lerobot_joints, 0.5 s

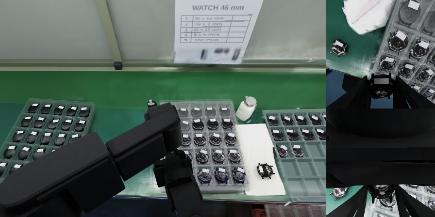R joints -26 5 53 -85 -18 -33 39, 507 43 85, 82 29 -49, 33 -94 0, 43. L joints 67 -6 -81 61 87 73 -69, 532 51 86, 0 1 -100, 35 -94 -1, 44. Camera 287 28 670, 55 4 -84, 3 -100 -3
{"right_j1.pos": -26.2, "right_j2.pos": 4.8, "right_j3.pos": 53.4, "right_j4.pos": -85.5, "right_j5.pos": -18.3, "right_j6.pos": -33.1, "right_j7.pos": 38.7, "right_grip.pos": 43, "left_j1.pos": 66.6, "left_j2.pos": -6.5, "left_j3.pos": -81.5, "left_j4.pos": 60.7, "left_j5.pos": 87.2, "left_j6.pos": 73.1, "left_j7.pos": -68.7, "left_grip.pos": 44}

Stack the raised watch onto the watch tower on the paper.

{"right_j1.pos": -26.2, "right_j2.pos": 4.8, "right_j3.pos": 53.4, "right_j4.pos": -85.5, "right_j5.pos": -18.3, "right_j6.pos": -33.1, "right_j7.pos": 38.7, "right_grip.pos": 38, "left_j1.pos": 66.6, "left_j2.pos": -6.5, "left_j3.pos": -81.5, "left_j4.pos": 60.7, "left_j5.pos": 87.2, "left_j6.pos": 72.8, "left_j7.pos": -68.7, "left_grip.pos": 60}
